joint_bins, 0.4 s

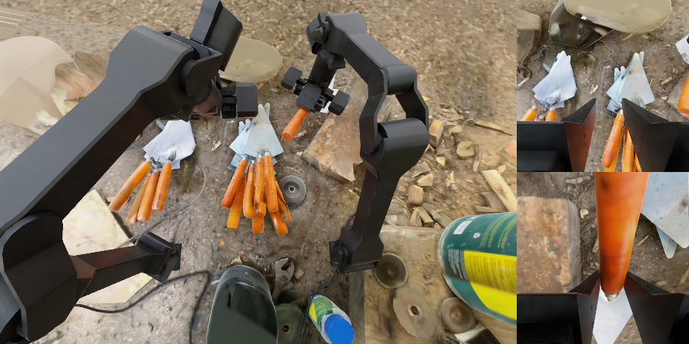R joints 8 132 110 -71 -1 -139, 430 -163 142, -5 1 -100, 54 84 -2, 22. L joints -28 89 81 -61 -11 -28, 326 94 286, 40 0 -92, 4 -100 1, 30. Camera 65 15 695, 27 -4 -96, -1 -100 4

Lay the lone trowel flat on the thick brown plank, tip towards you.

119 129 141 115 127 150 0 119 142 136 121 131 118 88
